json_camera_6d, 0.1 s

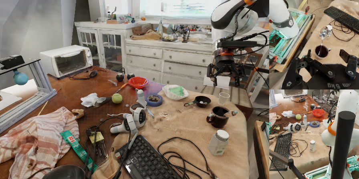R 407 -11 593, -6 97 -23, -99 -3 13, 88. Camera 506, -1 -86 -52
{"arm": {"position": [0.407, -0.011, 0.593], "rotation": [-0.117, -0.239, -0.964, -0.992, -0.027, 0.127], "gripper": 0.088}}

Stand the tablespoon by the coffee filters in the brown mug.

{"arm": {"position": [0.408, -0.012, 0.591], "rotation": [-0.117, -0.236, -0.965, -0.992, -0.026, 0.127], "gripper": 0.088}}
